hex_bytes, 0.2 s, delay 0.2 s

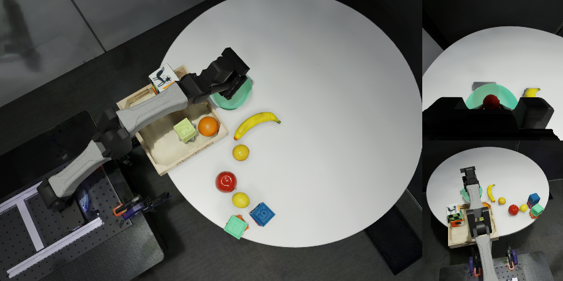R 67 1019 449, 60 64 49, 63 0 -78, 39. Camera 1123, -1 97 24, 100 1 0

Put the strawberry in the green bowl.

7A18168497F87F98028B4
